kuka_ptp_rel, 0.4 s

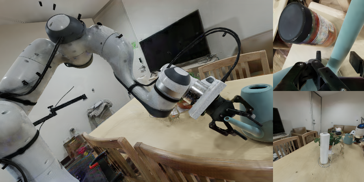R joints 11 53 -43 -112 -43 173 -12, 565 -380 79, 11 -67 -74, -60 55 -58, 52. Camera 159 -549 426, 47 85 -22, 75 -52 -40

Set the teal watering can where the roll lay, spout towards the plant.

PTP_REL {A1 0.00, A2 0.08, A3 0.02, A4 0.03, A5 0.12, A6 0.01, A7 -0.11}
GRIP(0.2)
